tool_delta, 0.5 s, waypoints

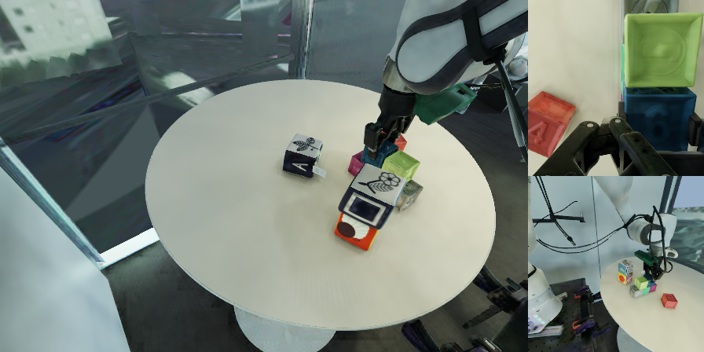R 276 425 502, 1 100 -2, -82 0 -57, 50. Camera 523, 0 71 70, 100 0 0

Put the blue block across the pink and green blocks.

R502500501500498500460
